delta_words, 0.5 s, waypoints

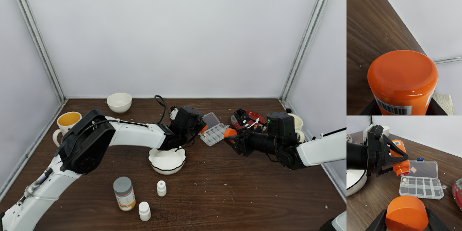R 208 545 550, -60 42 68, 75 0 66, 50. L 93 577 654, 41 41 82, 58 -81 11, 52. Camera 648, 0 63 78, 100 0 0

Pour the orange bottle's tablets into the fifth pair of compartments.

R right 0 close 42 L right 17 up 5 near 12 cw 8 tipleft 1 close 40
